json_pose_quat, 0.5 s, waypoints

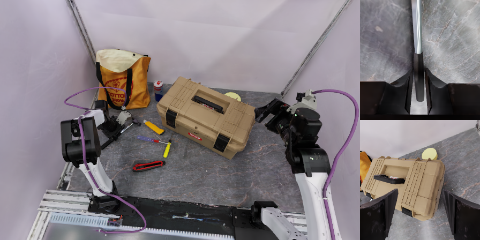R 304 -268 361, 94 4 -33, -10 -91 -39, 82. L 332 387 16, 26 -18 -95, -62 -78 -2, 19. Camera -144 30 953, 55 3 -84, 9 -100 3
{"right": {"position": [0.304, -0.268, 0.361], "rotation": [0.135, -0.799, 0.159, -0.563], "gripper": 0.082}, "left": {"position": [0.332, 0.387, 0.016], "rotation": [0.043, 0.931, -0.327, 0.157], "gripper": 0.019}}

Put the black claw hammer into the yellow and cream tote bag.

{"right": {"position": [0.304, -0.268, 0.362], "rotation": [0.134, -0.799, 0.159, -0.564]}, "left": {"position": [0.310, 0.387, 0.019], "rotation": [0.050, 0.933, -0.333, 0.128], "gripper": 0.000}}
